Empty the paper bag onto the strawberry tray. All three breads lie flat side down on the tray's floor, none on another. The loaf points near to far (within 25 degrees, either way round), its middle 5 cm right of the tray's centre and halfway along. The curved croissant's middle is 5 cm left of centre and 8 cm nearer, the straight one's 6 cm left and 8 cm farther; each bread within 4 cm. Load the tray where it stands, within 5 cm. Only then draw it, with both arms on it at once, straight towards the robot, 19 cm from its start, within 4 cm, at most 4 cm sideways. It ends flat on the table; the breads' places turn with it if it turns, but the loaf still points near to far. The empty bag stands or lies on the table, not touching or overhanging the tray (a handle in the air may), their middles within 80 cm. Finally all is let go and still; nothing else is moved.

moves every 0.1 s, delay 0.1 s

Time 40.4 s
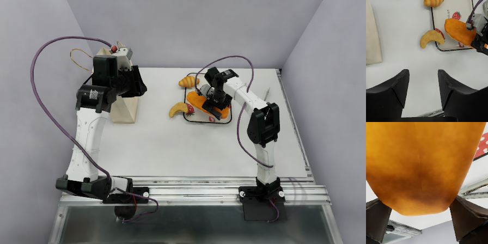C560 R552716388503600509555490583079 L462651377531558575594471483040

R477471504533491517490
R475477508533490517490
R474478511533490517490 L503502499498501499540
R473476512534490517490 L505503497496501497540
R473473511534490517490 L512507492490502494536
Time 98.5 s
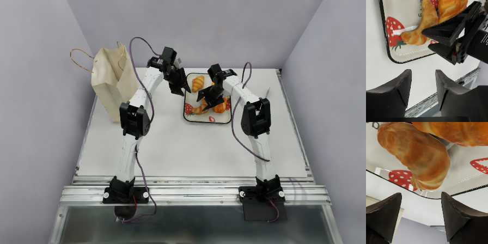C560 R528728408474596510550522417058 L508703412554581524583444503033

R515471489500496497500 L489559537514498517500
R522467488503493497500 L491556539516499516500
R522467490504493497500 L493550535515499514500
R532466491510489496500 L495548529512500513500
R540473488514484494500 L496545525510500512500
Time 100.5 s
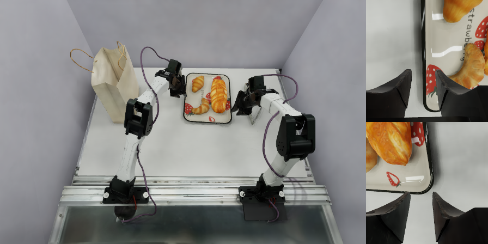C560 R572724396476587542592535481033 L504727426534584542594465495033

R506500501508493500500 L500497500
R506501501507493500500 L500497500
R506502500507494500500 L500497500
R507503499507494500500 L499497500
R506503499506495500500 L499497500
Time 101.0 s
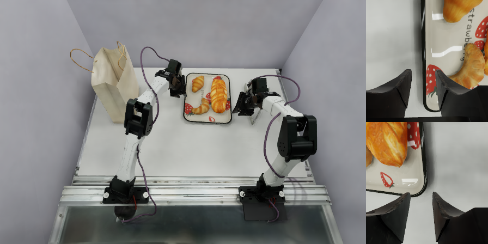C560 R573725396474586545593535487033 L504727426534584542594465495033

R504500500506495500500 L499497500
R502497501505496500500 L500497500
R501497501504497501500 L500497500
R501497499503498501500 L500497500
R501497499503498501500
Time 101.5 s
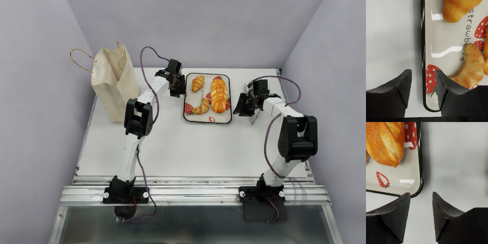C560 R574726396473585546593534491033 L504726426534584543593465495033

R501498499503498501500
hold
hold
hold
hold
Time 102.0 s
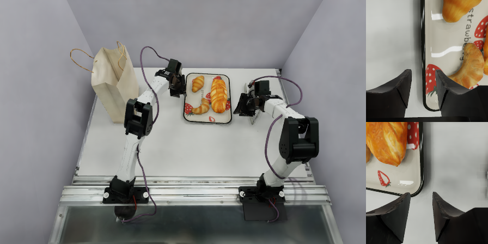C560 R575725396472583548593536493033 L504726426534584542594465495033

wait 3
R499505501 L502504502
R497509503 L503508504
R495516506 L506515507
R493522508 L508522509
R492526508 L510528509
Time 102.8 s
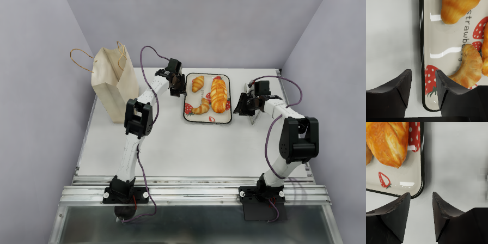C560 R575725397471582550593536494033 L504726427534584543593465495033

R494525506497501499500 L509526506
R493522505497501499500 L510521506
R492519505 L510514507
R492518506 L510512509
R492519505497502499500 L510514509
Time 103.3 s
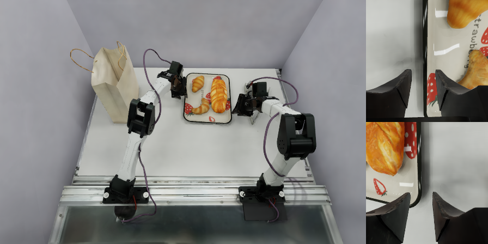C560 R574730399471582550593536495033 L505732428534585541594465496033

R493519504497502499500 L509516508
R493517505497502499500 L509516507
R493516505 L509516507
R494515504498502499500 L508512506
R494512504 L507510504
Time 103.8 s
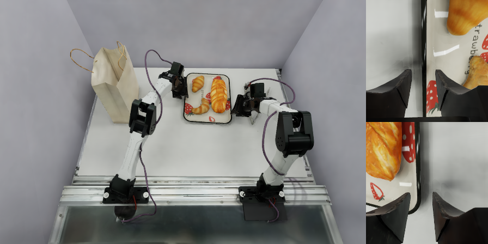C560 R573734400471582549593536494033 L507735430534584542593465495033

R495509503 L506509502
R495510502 L505509502
R495510500497501499468 L506508502501501499468
R495510500497501499468 L505509502501501499468
R496509500497501499480 L505509501500501500479
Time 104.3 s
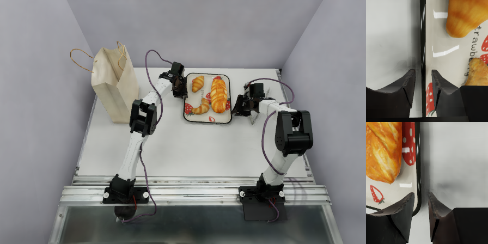C560 R572735401472582549593536494011 L507735431534584542593465495014

R498505501 L504509501500501500494
R498504501 L504509500500501500493
R497504501 L503508500500501500493
R497504500 L503508500
R497504500 L503508500
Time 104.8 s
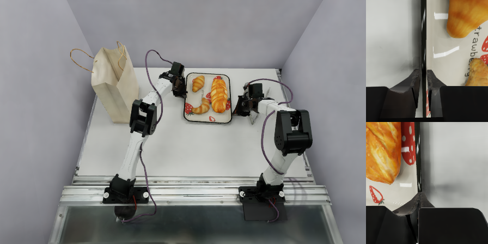C560 R572735401472583549593536493000 L507735431534584543593465495008

R498504499 L503509499
R497504499 L503508499
R497504499 L503508499
R497504499 L503509499
R498504499 L503508499
R498504498 L502508498
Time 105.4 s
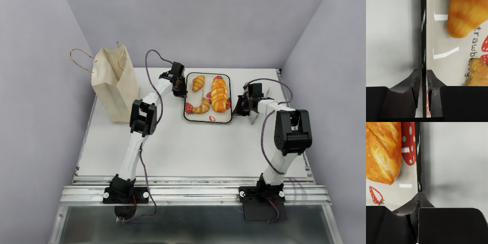C560 R572735402473583550593535492000 L507735432534583544593464494008

R498504498 L501508497
R497504497 L501508496
R498504497 L501508496
R497504497 L501508495497500501493
R497504497 L501508495497500501493
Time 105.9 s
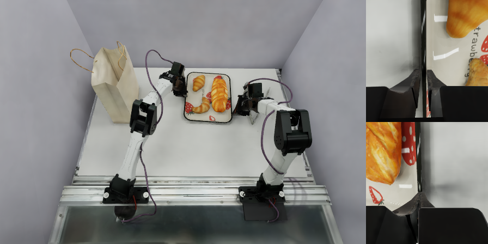C560 R572735402473583550593535492000 L508735433535583545593464494008

R498501498498499501528 L501508495497500501493
R500498499498499501528 L501508495
R500497499498499501524 L501508495497500501493
R501492501 L499509494496500501493
R500489504 L497509493496500501493
R500491504 L497508493496500501493
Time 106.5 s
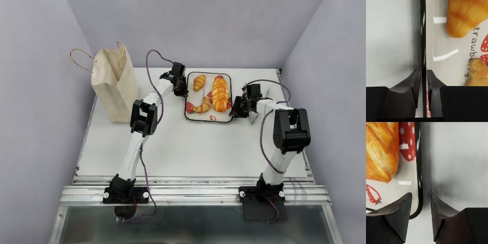C560 R572738401473584547594534492028 L509735433535582546593464493008

R499495503 L497509493496500502493
R498497503 L497509493496500502493
R497499503 L497509493496500502493
R497499504 L496508493496500501493
R498498505 L496509493496500502493
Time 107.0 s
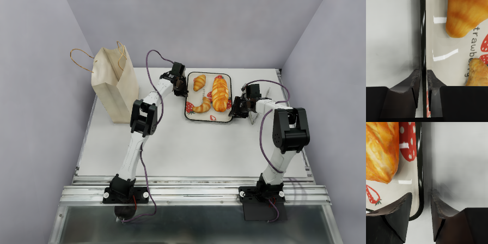C560 R571739401473585546594534492028 L509735433535582546593464493008

R499498504 L496509492496500502493
R500497502 L497508493496500502493
R501498501 L497509493496500502493
R501498501 L496509493496500502493
R501498500501500500472 L496508493496500502493
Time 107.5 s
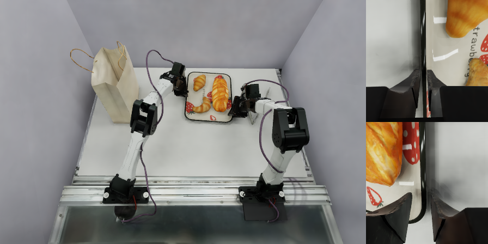C560 R570739402473584547593535492028 L509735433535582546593464493008

R501498500501500500472 L497508493496500502493
R501498499501500500483 L497509492496500502493
R500498500501500501490 L497508492495500501493
R500498500501500501490 L497508492495500501493
R500498500501500501490 L497509492495500501493
R500498500 L497508492495500501493
R500498500 L497509492495500501493
R500498500 L497508492495500501493
R500498500 L497508492495500501493
R500498500 L497508492495500501493
R500498500 L497508492495500501493
R500498500 L497509492495500501493
R500498500 L497509492495500501493
R501496499 L498495500501499500493
R503495499501501500490 L498482508506499498493
R503494499 L498478511508499497493
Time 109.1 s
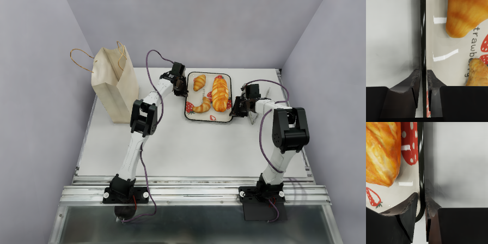C560 R571739402473584548594534492012 L509735433535582546593464493008

R505492493502502500490 L498469509510498496493
R506490488502503500490 L496459507513497496493
R505490476502502499490 L496460495512497496493
R505490468 L496460484510496496493
R505490460 L495462472508496497493
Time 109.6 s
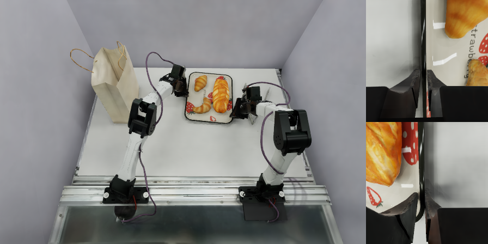C560 R571739398473583549593536490011 L510735432538578550592462490008

R504491458 L494463467507495497494
R503491470 L493463479507495498494
R502491471502500498490 L492464478506495498494
R501491471502500498490 L492465477506495498494
R501492474502499498490 L491465479506495498494
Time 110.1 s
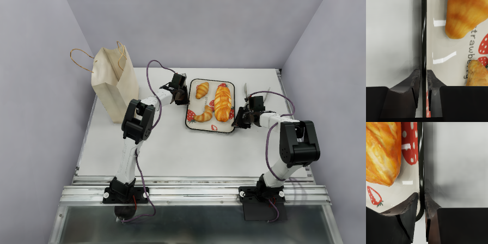C560 R572738384473583548592537488011 L511735418539577550591461490008

R501492469502499498490 L492466473505495499494
R501493468502499497490 L493467472505496499494
R501493474502500497490 L492467477505496498494
R501494470501500497490 L493468473504496498493
R502494469501500497490 L494469471505496498493
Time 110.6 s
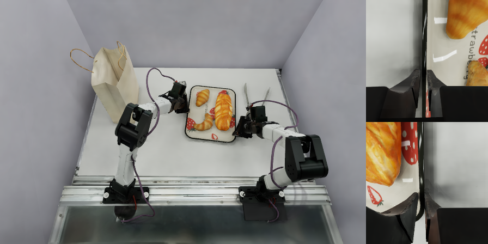C560 R571738371473584547592537488011 L510735405538578550592461491008

R502495474 L494469476505496498493
R502495470 L495470471504496498493
R502496470501500497490 L496471470504497498493
R502496477502500497490 L496471477504497497493
R503496478 L497472476503498498493
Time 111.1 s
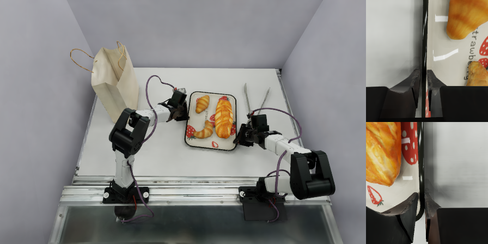C560 R571738359473584547592537488011 L509735393536578550592462492008

R503496483502500497490 L498473479503499497493
R502496486503500498490 L497473480503499497493
R502495489503499498490 L497474481503499497493
R502494497504499498490 L498474490503500497493
R502494503504500498490 L498474495503500497493
